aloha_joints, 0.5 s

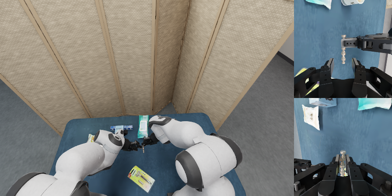R joints 27 -3 -11 -154 70 136 -90, 361 -30 150, -5 68 -73, 2 -73 -68, 11. L joints -13 -16 -9 -163 -76 137 -4, 322 19 180, 2 -68 -73, 2 -73 68, 38. Camera -69 -28 1145, 67 -4 -74, -8 -100 -1
[-0.227, -0.277, -0.154, -2.840, -1.332, 2.395, -0.076, 0.45, 0.474, -0.050, -0.190, -2.684, 1.224, 2.368, -1.575, 0.13]

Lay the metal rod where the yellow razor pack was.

[-0.227, -0.278, -0.154, -2.840, -1.332, 2.395, -0.076, 0.45, 0.473, -0.060, -0.192, -2.691, 1.223, 2.368, -1.573, 0.00]
